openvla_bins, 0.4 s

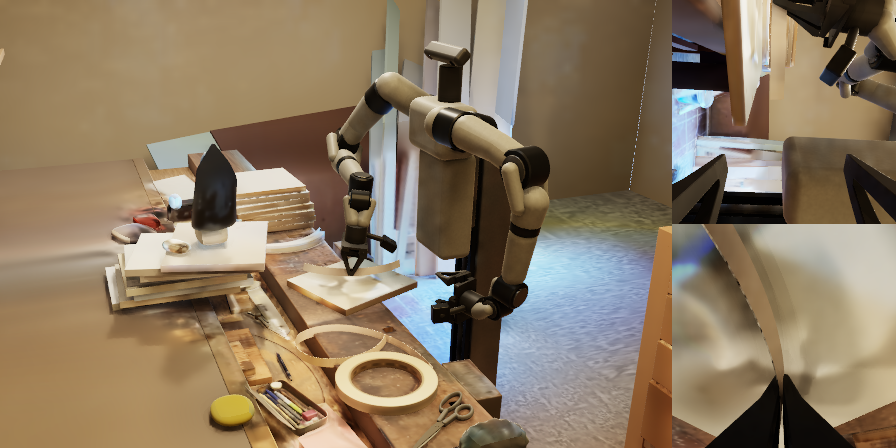R 40 126 1975, -11 93 36, -3 36 -93, 1. L 259 159 1856, -60 -29 75, -5 -92 -39, 74. Camera 913, 0 -94 -34

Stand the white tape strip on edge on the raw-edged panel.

130 141 125 129 128 128 0 128 128 128 128 128 128 209
